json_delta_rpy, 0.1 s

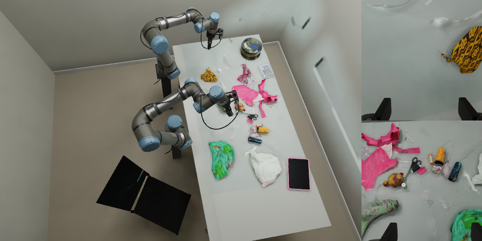R 378 -361 435, 47 2 -88, 1 -100 -1, 88. L 402 333 253, -1 -1 -100, -30 -95 1, 84. Camera -65 -995 1866, 6 39 -92, 99 -16 0

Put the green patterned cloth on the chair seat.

{"left": {"position": {"x": 1.2, "y": 13.2, "z": 14.6}, "rotation": {"roll": 0.1, "pitch": 0.1, "yaw": 0.4}, "grip": 1.00}}
